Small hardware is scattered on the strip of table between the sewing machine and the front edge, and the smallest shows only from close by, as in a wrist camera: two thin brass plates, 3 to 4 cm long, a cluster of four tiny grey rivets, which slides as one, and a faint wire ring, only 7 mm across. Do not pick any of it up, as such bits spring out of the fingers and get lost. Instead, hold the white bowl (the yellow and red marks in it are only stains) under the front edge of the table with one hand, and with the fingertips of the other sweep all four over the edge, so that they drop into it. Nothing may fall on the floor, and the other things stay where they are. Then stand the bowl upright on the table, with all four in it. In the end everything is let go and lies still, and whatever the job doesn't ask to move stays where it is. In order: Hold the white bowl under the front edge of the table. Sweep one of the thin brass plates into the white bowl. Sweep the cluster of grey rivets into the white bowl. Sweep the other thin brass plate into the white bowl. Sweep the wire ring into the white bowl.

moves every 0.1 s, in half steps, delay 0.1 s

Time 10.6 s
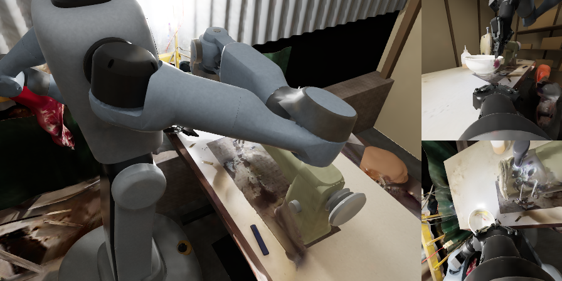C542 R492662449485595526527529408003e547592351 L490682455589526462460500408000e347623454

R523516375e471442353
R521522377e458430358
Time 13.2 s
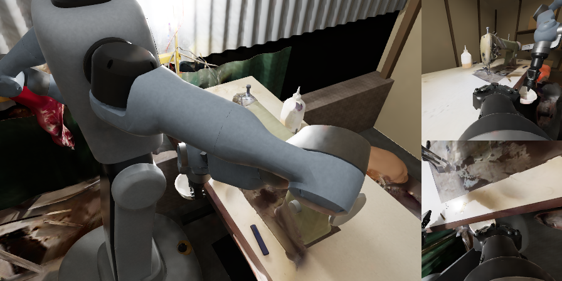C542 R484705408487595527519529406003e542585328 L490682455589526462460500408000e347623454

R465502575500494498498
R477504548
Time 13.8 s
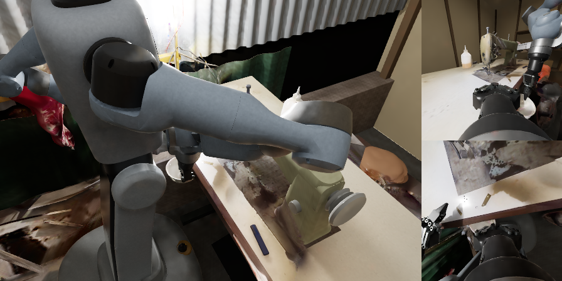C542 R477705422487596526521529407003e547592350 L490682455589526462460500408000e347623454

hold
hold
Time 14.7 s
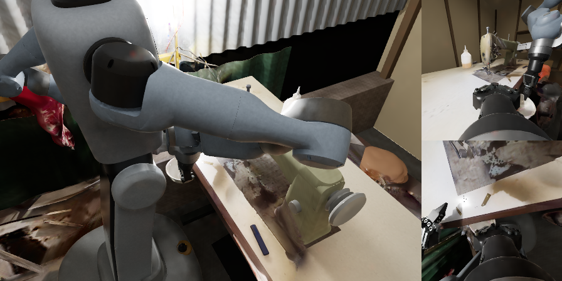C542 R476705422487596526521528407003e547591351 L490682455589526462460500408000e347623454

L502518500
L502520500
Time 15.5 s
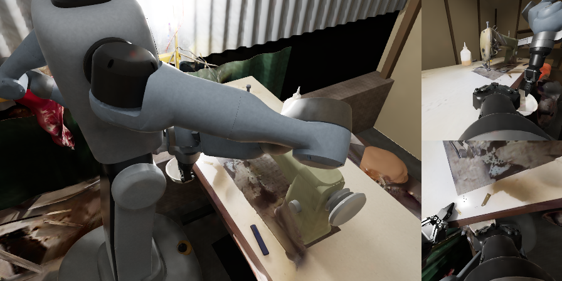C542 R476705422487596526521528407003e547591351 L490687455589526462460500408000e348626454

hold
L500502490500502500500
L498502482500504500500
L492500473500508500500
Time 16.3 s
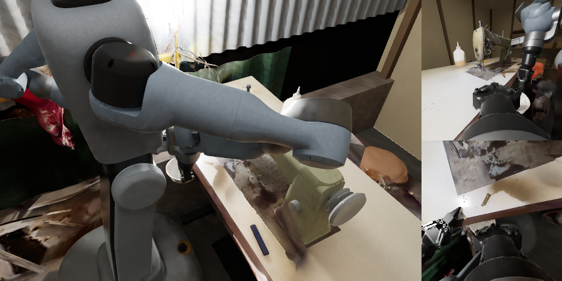C542 R476705422487596526521528407003e547591351 L488687448586526456454500411000e348625455

L481500467500508502500
Re503492505 L483500469498508502500
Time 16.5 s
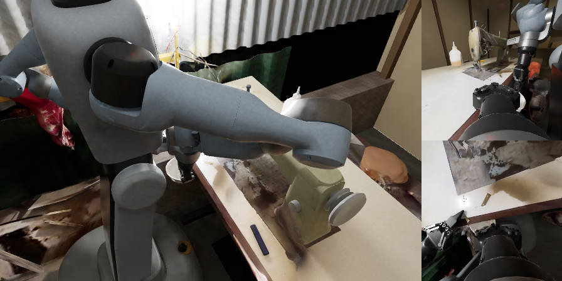C542 R476705422487596526521528407003e547591351 L486687445585526454452501412000e347624455

Re504492507 L484500471498508500500
L484500475500508500500
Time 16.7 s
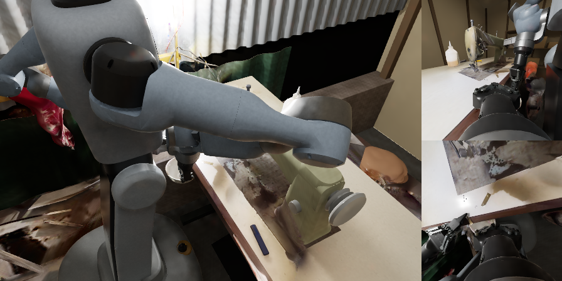C542 R476705422487596526521529407003e547591352 L485687441583526451449500414000e346623455

L484500473500508500500
L484500473500508500500
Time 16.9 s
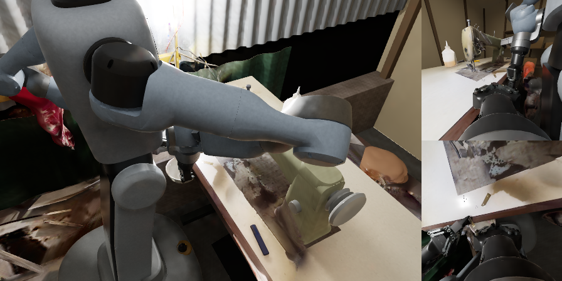C542 R476705422487596526521529407003e547591352 L483687439582526449447500415000e346623455

L484500471500508500500
L486500474500506500500
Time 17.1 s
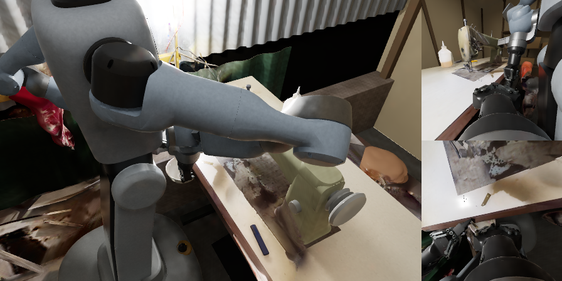C542 R476705422487596526521528407003e547591352 L482687436581526447445500417000e346622455

L487500478500506502500
L491488488
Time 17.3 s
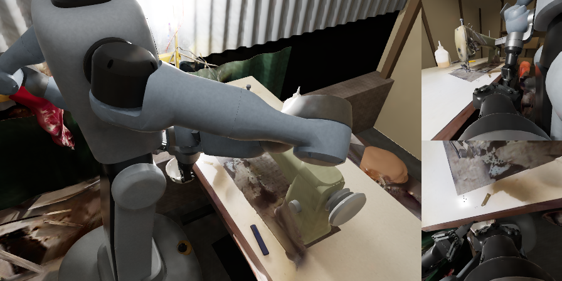C542 R476705422487596526521528407003e547590352 L481687434580526445443500418000e345622455

L495476495
R502500498 L524476515
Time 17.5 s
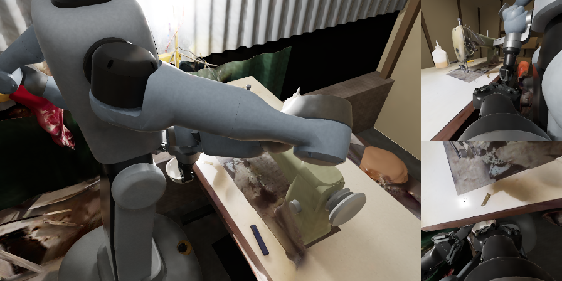C542 R476705422487596526521528407003e547590352 L480686433579527444442500418000e345621456

R503500493 L550480534
R504500489 L574486552
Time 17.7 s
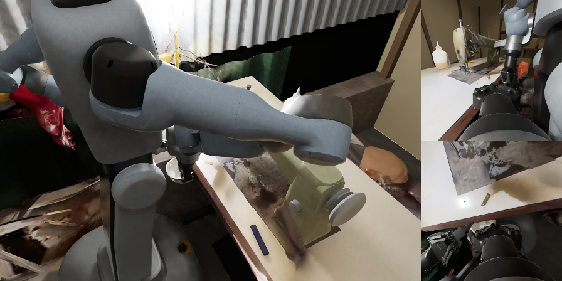C542 R477705422487596526521528407003e547590352 L481685433578527444442499418000e345621456

R503500485 L581494556502498498500
R503500483 L577502553
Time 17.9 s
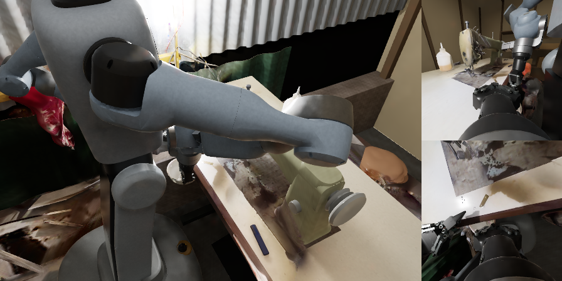C542 R478705421487596526521528406003e547590351 L491683440579526444442500418000e351628460

R504498481 L567504545
R501498485 L538514527
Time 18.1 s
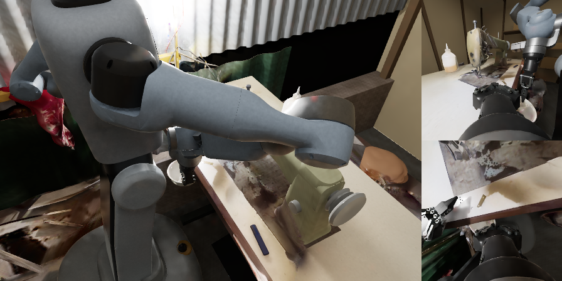C542 R478706419487596526521528406003e547589349 L499683445579526445443500418000e356634463

R500498492 L515522511
R499498496 L500522500
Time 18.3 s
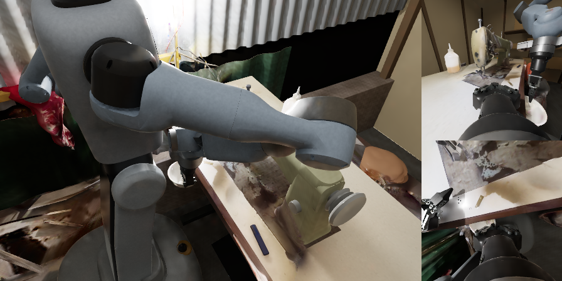C542 R479706418487596526521528406003e547588348 L502684448579526445443501418000e359637465

L502512500
R496498499 L500506500
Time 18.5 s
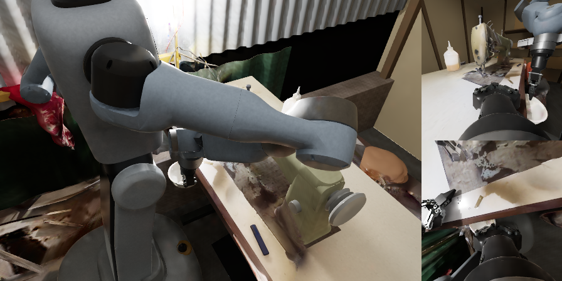C542 R479706417487596526521528406003e547588348 L502686448579526445443500418000e360637465

R496498499
hold
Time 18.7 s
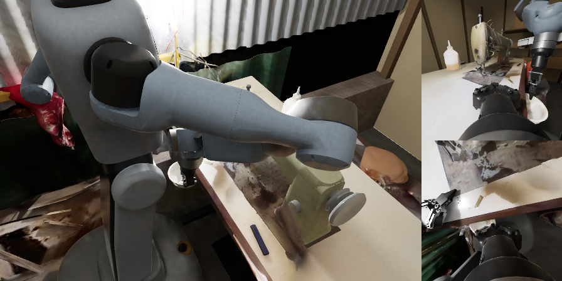C542 R479705417487596526521528406003e547588348 L502687448579526445443500418000e360637465

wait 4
L492502493
L485506487500502500500
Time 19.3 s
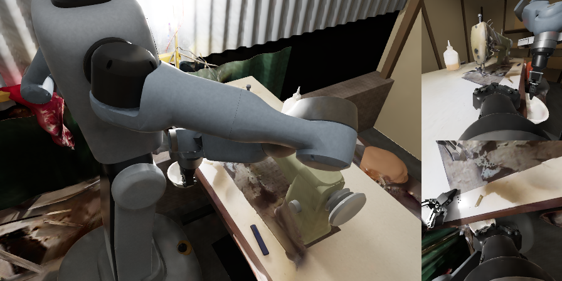C542 R478705417487596526521528407003e547588347 L502687448579526445443501418000e360637465

L477506478498504500500
L474504473498504500500
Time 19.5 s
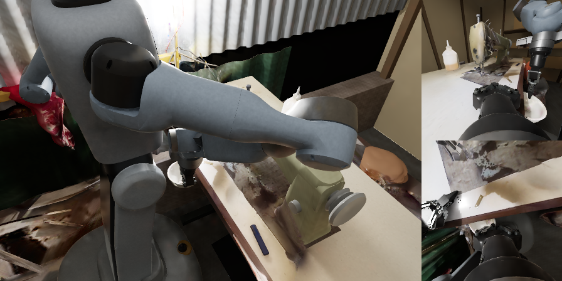C542 R478705417487596526521528407003e547588347 L501687446579526444442501418000e359637465

L469504470500506502500
L469502468
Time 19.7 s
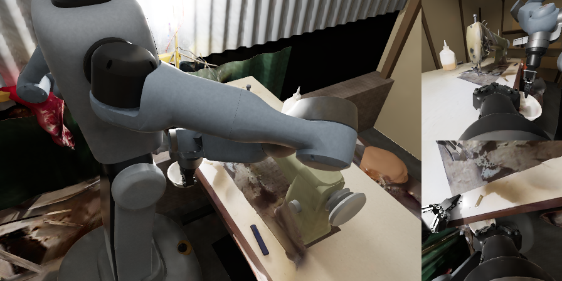C542 R478705417487596526521528407003e547588347 L498687444578526443441500419000e358635464

L469502470500506502500
L469502470
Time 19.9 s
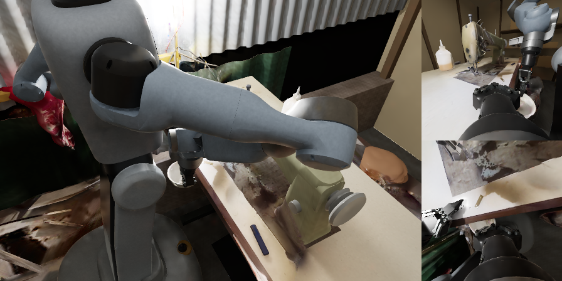C542 R478705417487596526521528407003e547588347 L495687441577526442439501420000e356634464

L472502473500504500500
L474502473498504500500
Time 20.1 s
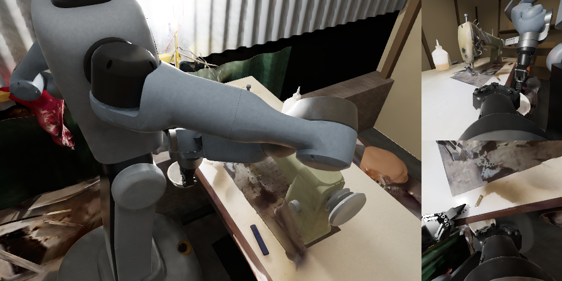C542 R478705417487596526521528407003e547588347 L493687438576526440438501421000e355632463

L477502476498504502500
Re503492505 L475502477500504502500
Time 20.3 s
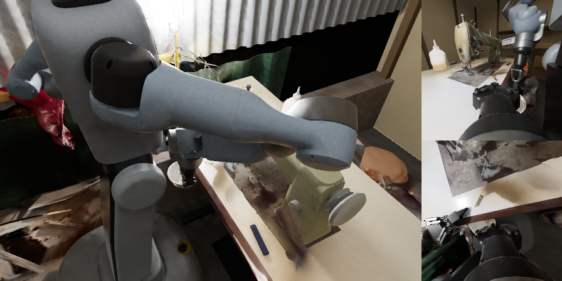C542 R478705417487596526521528407003e547588348 L491687436575526440437500422000e353631462

Re503492505 L474502475500504500500
L474502475500504500500
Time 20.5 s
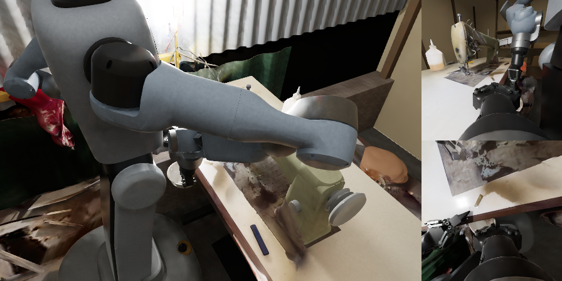C542 R478705417487596526521529407003e547588348 L488687434574526438436500423000e352630462

L477502476500504502500
L477502478500504502500
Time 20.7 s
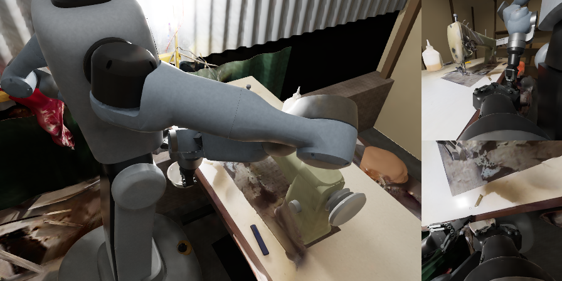C542 R478705417487596526521528407003e547588348 L486687431574526437435500424000e351629461

L479500480
L480502482500504500500
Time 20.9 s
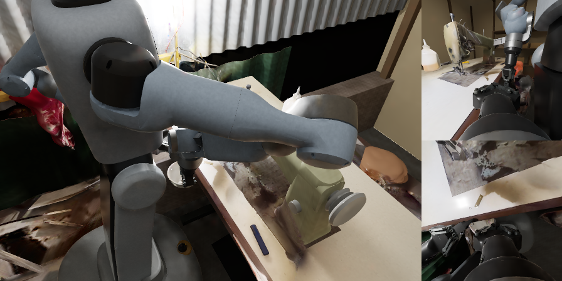C542 R478705417487596526521528407003e547588348 L484687429573526437434500425000e350628461

L487490488
L495482495
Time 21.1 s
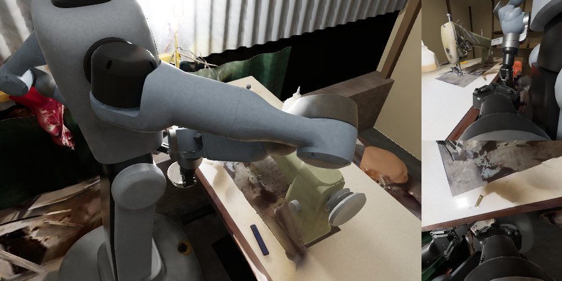C542 R478705417487596526521528407003e547587348 L483687428572526436433501425000e349627461

R503500495 L525476501
R508500488 L550478506500504502500
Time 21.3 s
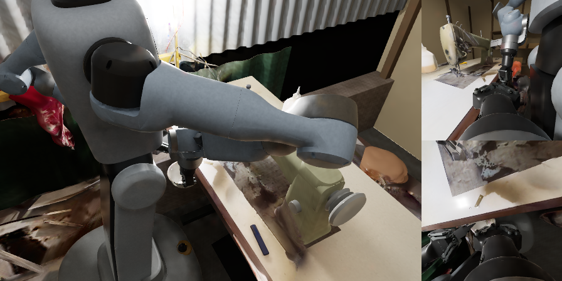C542 R478705417487596526521528407003e547587348 L482686427572526435433501426000e349626461

R516500470 L577484506500506500500
R524500458 L590492508500506498500
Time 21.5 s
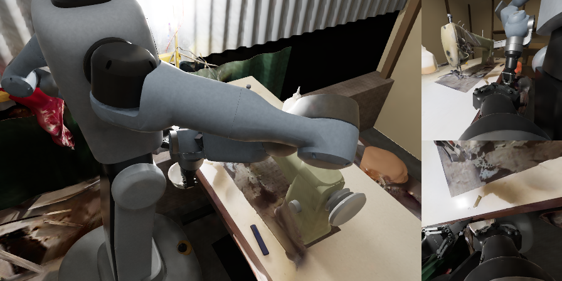C542 R479705416487596526521529407003e547586346 L489684428570527434432500427000e353631463

R527500451 L581502507500506498500
R525500454 L567506506
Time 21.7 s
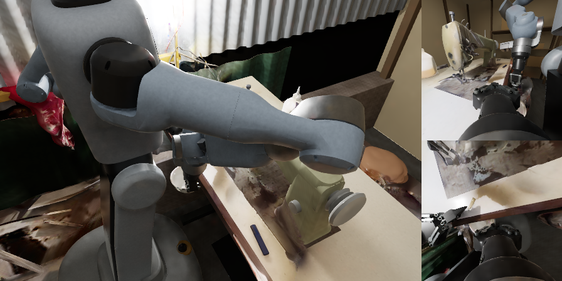C542 R482705411487596526521529407003e547583341 L498683429569526433430500428000e360637465

R517500466 L535514503
R512500479 L515518501
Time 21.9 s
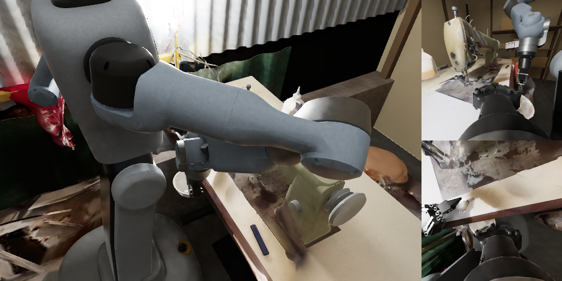C542 R484705407487596526521528407003e546580336 L504684430569526432430500429000e365641467

R505498493 L502518500
L502512498
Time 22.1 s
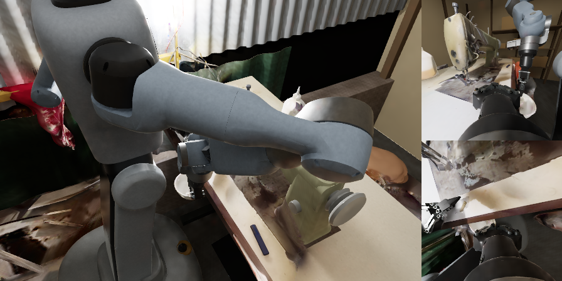C542 R485705405487596526521528407003e545579334 L505685430569526432430500429000e367642467

Re504492507 L500506498
Re504492507
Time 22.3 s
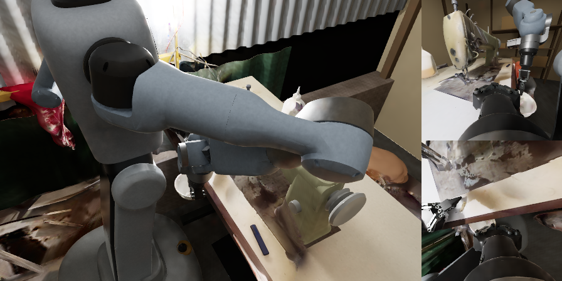C542 R485705405487596526521528406003e545579334 L505686430569526432430500429000e367642467

hold
hold
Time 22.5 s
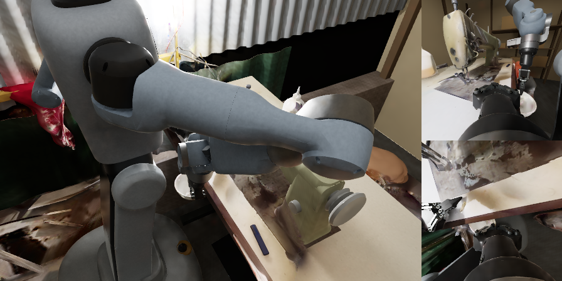C542 R485705405487596526521528407003e546578335 L505687430568526432430500429000e367642467

hold
L494504491500502500500
L488506484
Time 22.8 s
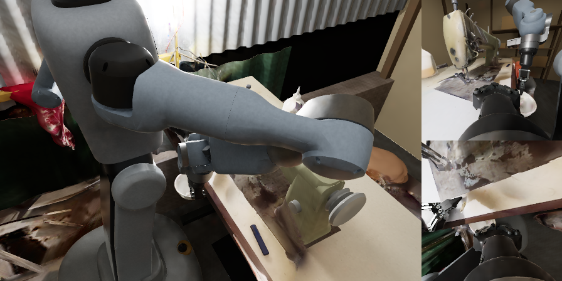C542 R485705405487596526521528407003e546578335 L505687429568526432429500429000e367642467

L481504477500504500500
L473502471498504500500
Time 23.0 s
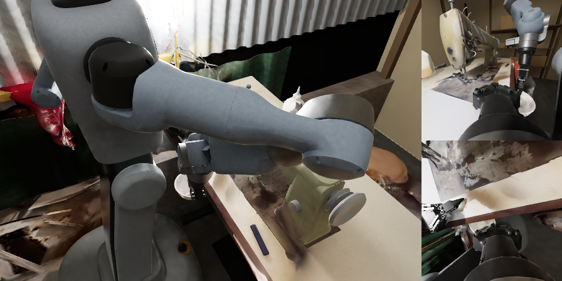C542 R485705405487596526521528407003e546578335 L503687428568526431429501430000e367642466

L471500469498504502500
L469500470500504502500
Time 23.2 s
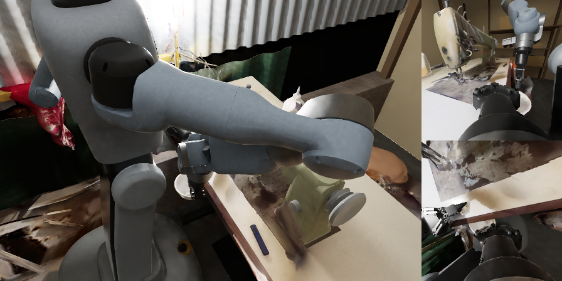C542 R485705405487596526521528407003e546578335 L501687425567526430428500431000e365641466

L472500475500504500500
L475500477
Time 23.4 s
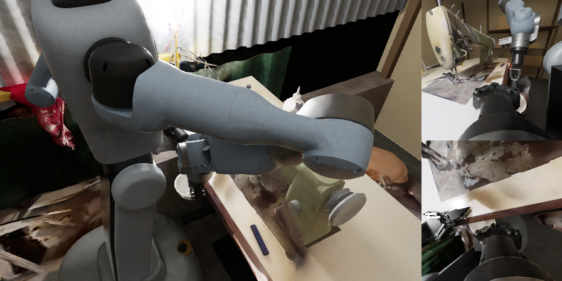C542 R485705405487596526521528407003e546578335 L498687422566526429427500432000e363640465

L475502479500504500500
L475500477
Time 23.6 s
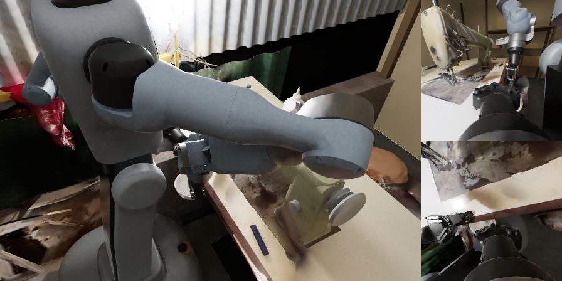C542 R485705405487596526521528407003e546578335 L496687420565526429426500433000e362639464

L475502479500504502500
L475500477
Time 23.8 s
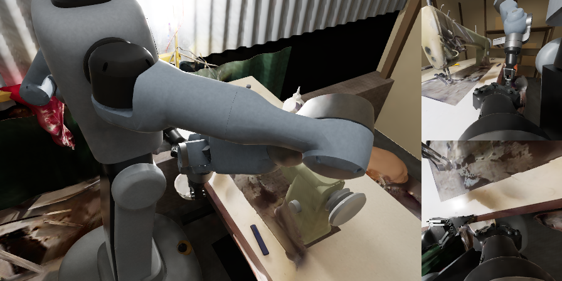C542 R485705405487596526521528407003e546578335 L494687418564526428425500434000e361638464

L479500480
L480500482500504500500
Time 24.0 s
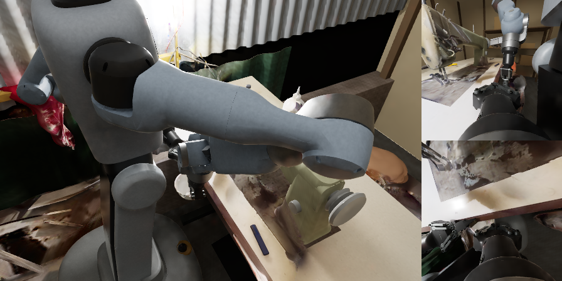C542 R485705405487596526521528407003e546578335 L492687416563526427425500434000e359637463

L490492490
L495482497
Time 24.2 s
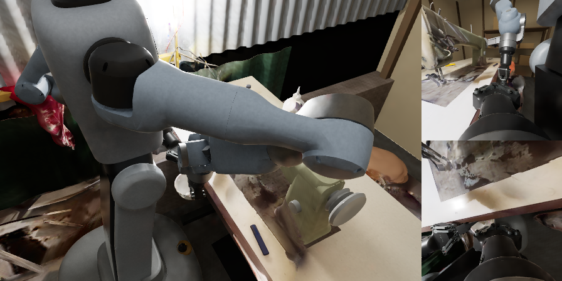C542 R485705405487596526521528407003e546578335 L490687414563526427424500435000e359636463

R497500505 L498476498
R492500512 L496476501
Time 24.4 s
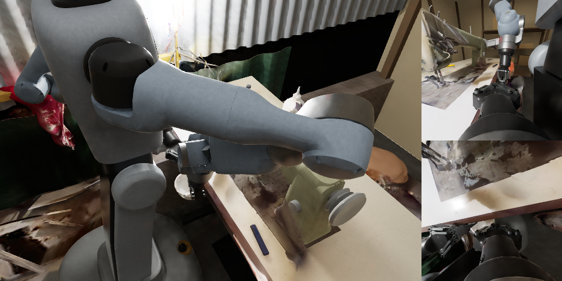C542 R485705405487596526521528407003e546578335 L490685414562526426424500436000e358636464

R485500526e509512535 L498486500
R481500537e510518545 L498496500
